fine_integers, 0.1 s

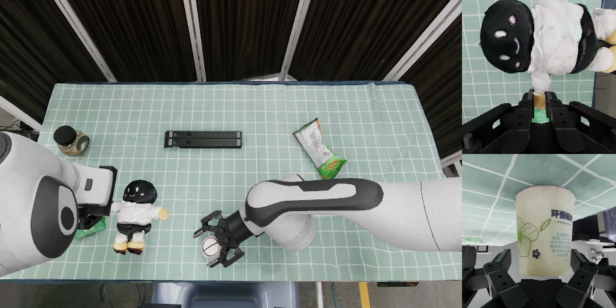R 261 61 69, -47 77 -43, -86 -52 1, 76. L 350 287 215, 0 0 -100, -100 -2 0, 13. Camera 239 -25 839, 37 2 -93, 3 -100 -1
26143,6058,6932,-19943,11333,12619,7623,34958,28652,21529,22356,-22022,20,1293

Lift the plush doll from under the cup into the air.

26042,5945,7142,-19865,11396,12614,7630,34955,28653,21534,22349,-22013,15,40
